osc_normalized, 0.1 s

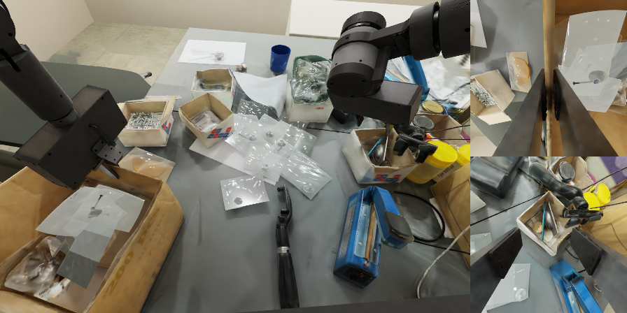R 523 -380 181, 15 -55 -82, -72 -63 29, 61. L 422 231 185, 4 -1 -100, -93 37 -4, 5. Base. Head -3 54. Camera 153 -8 585, 59 -4 -81, -7 -100 0

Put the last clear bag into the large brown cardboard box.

[0.000, 0.000, 0.000, 0.000, 0.000, 0.000, -0.41, 0.030, -0.017, -0.001, -0.001, 0.004, 0.003, 0.97, 0.000, 0.000, 0.002, 0.000, 0.000]
